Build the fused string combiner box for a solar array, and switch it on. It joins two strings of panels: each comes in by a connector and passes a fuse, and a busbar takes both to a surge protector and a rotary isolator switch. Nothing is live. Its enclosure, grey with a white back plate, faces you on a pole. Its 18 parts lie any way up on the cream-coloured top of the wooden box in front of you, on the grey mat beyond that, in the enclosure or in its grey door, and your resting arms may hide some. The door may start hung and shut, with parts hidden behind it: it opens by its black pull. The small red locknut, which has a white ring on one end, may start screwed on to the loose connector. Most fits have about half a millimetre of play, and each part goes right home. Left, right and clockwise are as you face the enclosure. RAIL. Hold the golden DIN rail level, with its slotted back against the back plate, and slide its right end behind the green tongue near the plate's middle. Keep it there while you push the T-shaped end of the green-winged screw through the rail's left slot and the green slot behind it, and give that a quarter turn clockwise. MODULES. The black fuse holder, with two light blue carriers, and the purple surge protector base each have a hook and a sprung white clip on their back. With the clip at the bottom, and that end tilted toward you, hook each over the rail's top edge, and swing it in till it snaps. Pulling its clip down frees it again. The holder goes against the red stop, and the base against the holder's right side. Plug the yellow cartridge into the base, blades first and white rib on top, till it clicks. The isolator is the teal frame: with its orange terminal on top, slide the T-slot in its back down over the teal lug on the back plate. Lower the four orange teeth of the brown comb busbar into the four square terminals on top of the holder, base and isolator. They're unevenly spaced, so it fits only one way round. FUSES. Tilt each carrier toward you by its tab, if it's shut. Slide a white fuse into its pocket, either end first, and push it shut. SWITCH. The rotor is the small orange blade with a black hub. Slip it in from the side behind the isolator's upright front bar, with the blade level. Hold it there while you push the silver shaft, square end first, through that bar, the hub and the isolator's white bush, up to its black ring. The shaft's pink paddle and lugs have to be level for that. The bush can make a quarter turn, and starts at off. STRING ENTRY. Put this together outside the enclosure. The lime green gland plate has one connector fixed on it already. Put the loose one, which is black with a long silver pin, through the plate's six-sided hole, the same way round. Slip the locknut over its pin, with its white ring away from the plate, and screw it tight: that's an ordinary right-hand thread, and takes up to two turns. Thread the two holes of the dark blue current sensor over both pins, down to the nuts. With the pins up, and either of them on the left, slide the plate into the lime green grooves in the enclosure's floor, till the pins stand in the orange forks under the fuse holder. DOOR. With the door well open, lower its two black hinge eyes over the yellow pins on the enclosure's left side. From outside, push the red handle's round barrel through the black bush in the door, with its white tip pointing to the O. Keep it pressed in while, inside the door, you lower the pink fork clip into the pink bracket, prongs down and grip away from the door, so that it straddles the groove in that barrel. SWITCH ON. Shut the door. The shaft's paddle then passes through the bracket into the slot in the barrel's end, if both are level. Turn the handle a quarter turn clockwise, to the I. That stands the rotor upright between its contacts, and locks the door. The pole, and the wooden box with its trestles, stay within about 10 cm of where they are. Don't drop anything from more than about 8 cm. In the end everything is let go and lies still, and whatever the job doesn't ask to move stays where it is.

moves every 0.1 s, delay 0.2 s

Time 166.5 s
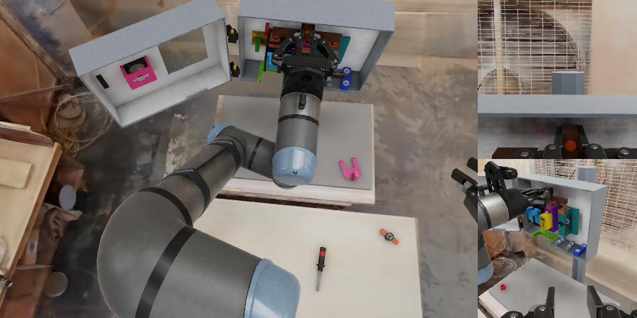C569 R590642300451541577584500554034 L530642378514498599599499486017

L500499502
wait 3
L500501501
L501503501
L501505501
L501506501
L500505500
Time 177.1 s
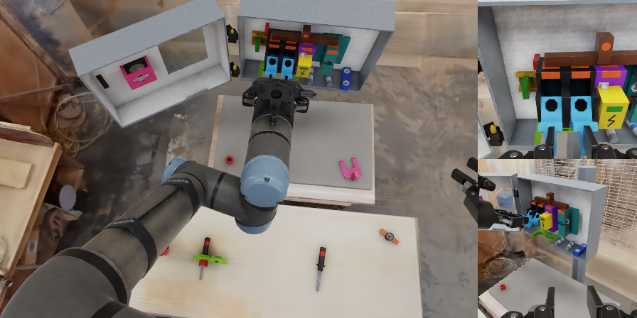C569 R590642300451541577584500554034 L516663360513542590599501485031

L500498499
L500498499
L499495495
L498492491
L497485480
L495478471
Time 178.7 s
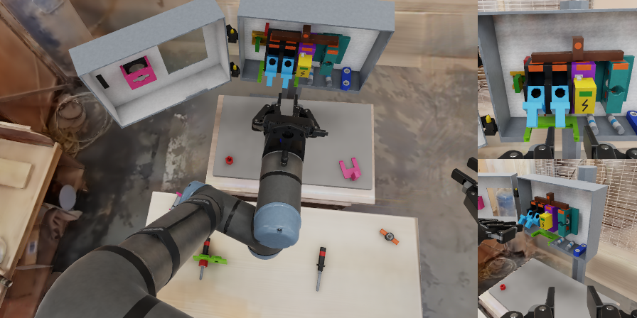C569 R590642300451541577584500554034 L521664348513527595599501486031

L518521509504500499500
L518520509503500499500
L518520510503500499500
L518520510503500499500
L518520510503499499500
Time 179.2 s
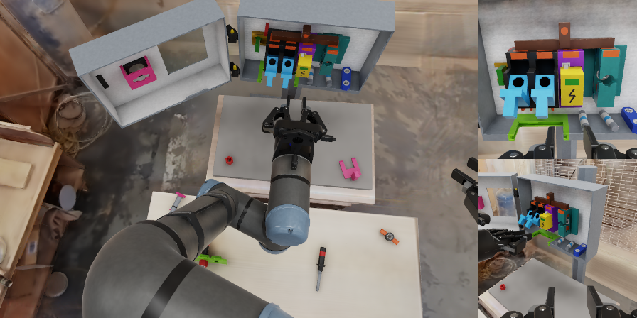C569 R590642300451541577584500554034 L527671351513522597599501486031

L518521510504499499500
L518521510504499499500
L518521510504500499500
L517519509503500499500
L515516508
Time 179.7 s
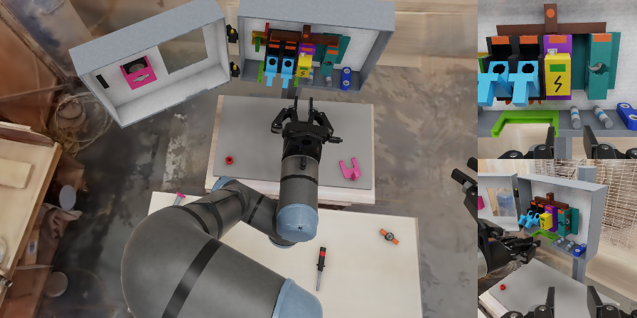C569 R590642300451541577584500554034 L532678355513519597599501487031

L511511505
L507507503
L504504501
L502502500
hold
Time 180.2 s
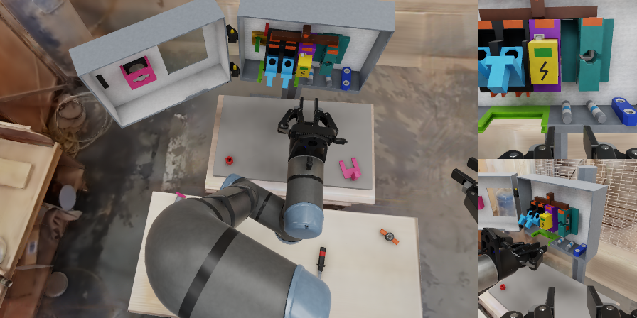C569 R590642300451541577584500554034 L535682357513517598599501487031

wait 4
L501500506
L502501511
L503503523
L505506533
L506508540
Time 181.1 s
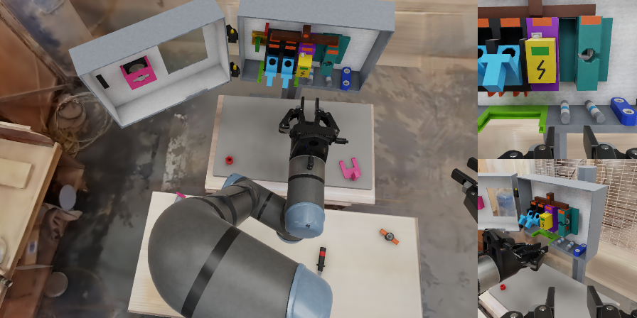C569 R590642300451541577584500554034 L536682358513517598599500487031

L506509544
L506508541
L505508537
L504506529
L503505521
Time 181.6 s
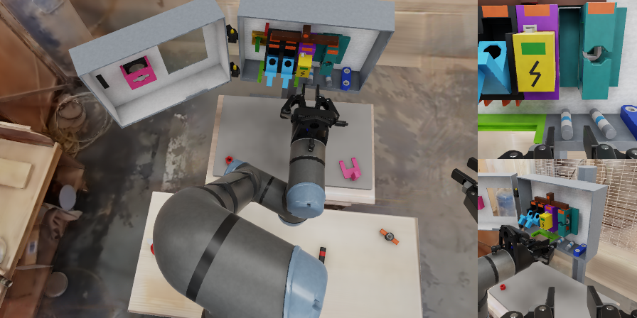C569 R590642300451541577584500554034 L538684369513517598599500487031

L502503514
L501502508
L500502505501500500469
L500501503501500500469
L500501502500500500469
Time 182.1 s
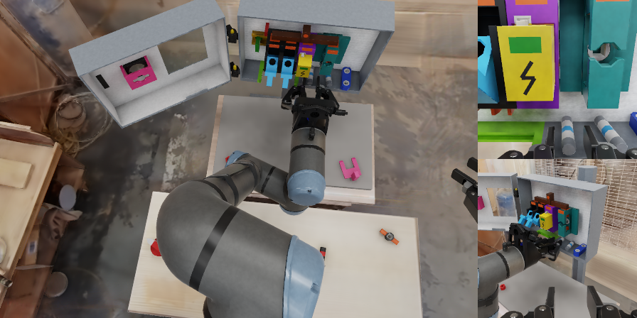C569 R590642300451541577584500554034 L538685374513517598599500487031

hold
L500500500500500500480
L500501500500500500487
L500500500500500500487
L500500500500500500487
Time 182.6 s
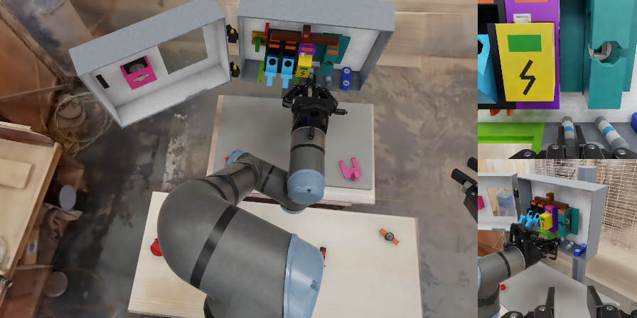C569 R590642300451541577584500554034 L538685375513516598599500487013

L500497499
L500493499
L498493487
L496492475
L494492462
L493492452
L492492448
L492492445
L492482449494500501490
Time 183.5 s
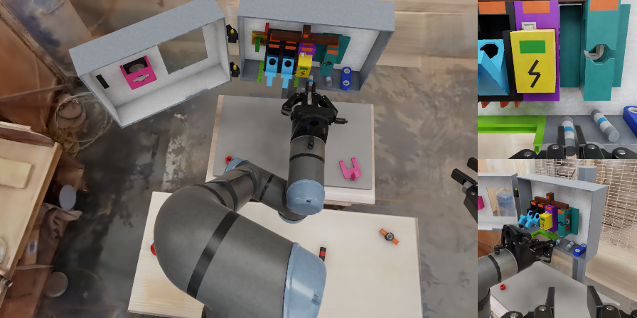C569 R590642300451541577584500554034 L537684368513517598599500487013

L491473453489501502490
L491459459482501504490
L491449464476501506490
L490444469473501507490
L489442472472501507490
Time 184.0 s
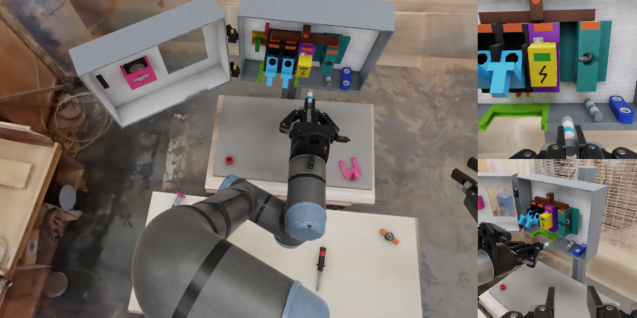C569 R590642300451541577584500554034 L535678353513525596599501486013

L486447478473501506490
L483451484475500505490
L481458490478500504490
L480462496480500503490
L478468501483500503490
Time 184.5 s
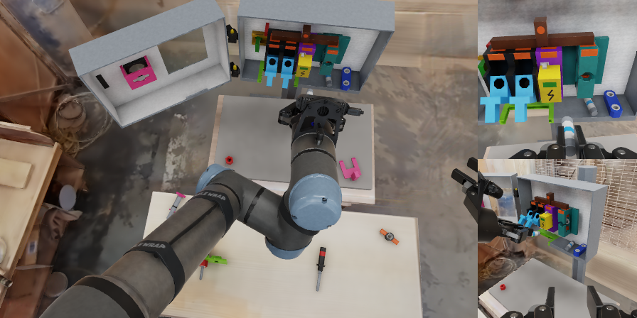C569 R590642300451541577584500554034 L532663347511551585599503485013

L476472506485500502490
L474476510486500501490
L473478513487500501490
L471481516488499501490
L470482518488499500490
